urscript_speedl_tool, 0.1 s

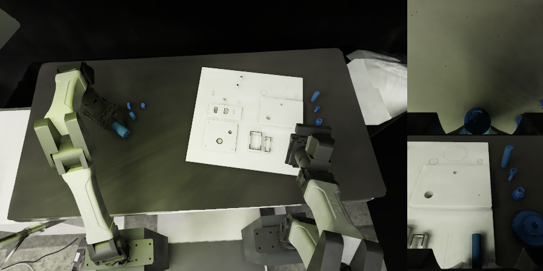R 289 856 302, 8 67 73, 99 0 -11, 36. L -301 853 394, 19 97 -15, 61 0 79, 30. Camera 877, -1 92 40, 100 1 0

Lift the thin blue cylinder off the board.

speedl(in_tool([0.006, 0.002, 0.000, 0.00, 0.00, 0.00]), a=5) # right
rq_move(132) # right
speedl(in_tool([0.000, 0.000, 0.000, 0.00, 0.00, 0.00]), a=5) # left
rq_move(255) # left
